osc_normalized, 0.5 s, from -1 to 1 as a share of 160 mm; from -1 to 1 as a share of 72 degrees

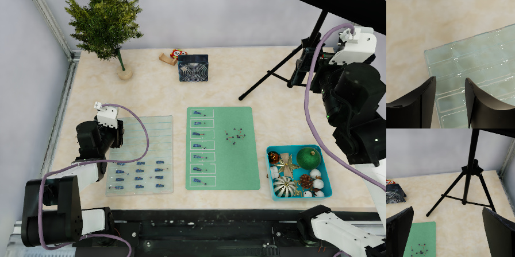R 315 -265 424, 99 -7 -11, -8 -100 -5, 86. L 341 304 74, 89 -16 -42, -22 -97 -9, 39. Camera -155 16 959, 49 2 -87, 0 -100 -2

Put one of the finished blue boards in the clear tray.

[0.000, 0.000, 0.000, 0.000, 0.000, 0.000, -1.00, -0.169, -0.270, -0.006, 0.085, 0.066, -0.149, 0.12]
